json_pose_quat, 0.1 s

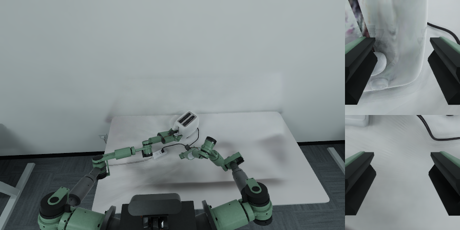R 426 -174 189, 49 16 -85, 46 -88 10, 48. L 631 -142 109, 50 -72 -49, -83 -56 -2, 45. Camera -129 -35 1272, 64 -4 -77, -5 -100 2
{"right": {"position": [0.426, -0.174, 0.189], "rotation": [0.017, -0.932, -0.243, -0.270], "gripper": 0.048}, "left": {"position": [0.631, -0.142, 0.109], "rotation": [0.230, 0.761, -0.408, 0.449], "gripper": 0.045}}

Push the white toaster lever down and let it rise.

{"right": {"position": [0.424, -0.170, 0.188], "rotation": [0.020, -0.931, -0.244, -0.271], "gripper": 0.050}, "left": {"position": [0.630, -0.142, 0.106], "rotation": [0.230, 0.764, -0.403, 0.448], "gripper": 0.044}}
